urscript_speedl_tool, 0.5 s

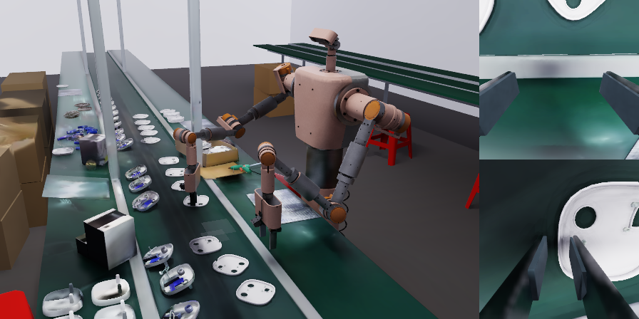R -201 837 1760, 0 100 0, 10 0 99, 21. L 95 766 1316, 2 100 0, -33 1 94, 78. Camera 843, 0 34 94, 100 0 0

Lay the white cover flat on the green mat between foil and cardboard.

speedl(in_tool([0.001, -0.001, 0.008, 0.00, 0.00, 0.00]), a=5) # right
rq_move(193) # right
speedl(in_tool([0.000, 0.000, 0.000, 0.00, 0.00, 0.00]), a=5) # left
rq_move(0) # left
